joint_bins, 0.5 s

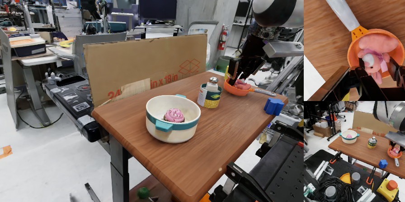R joints -13 25 -5 -132 11 169 -13, 545 -189 40, 21 -6 -98, 26 97 0, 42. Camera 268 428 264, 68 -55 -48, -60 -79 6

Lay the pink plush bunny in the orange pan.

128 128 128 129 128 127 128 149
